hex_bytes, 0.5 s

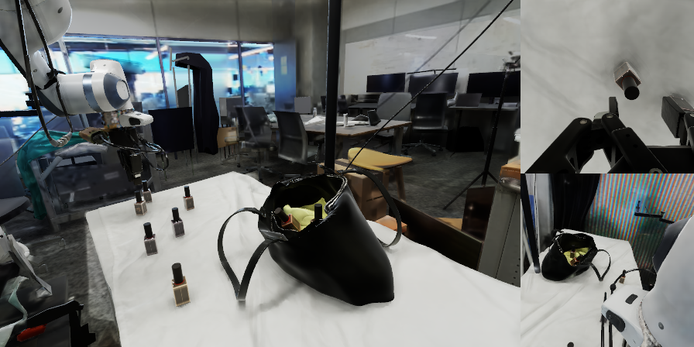R -409 269 782, 3 100 1, -69 1 73, 46. Camera 389, -1 32 95, 100 5 0

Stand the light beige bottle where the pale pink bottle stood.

8007F081B7F9812809780
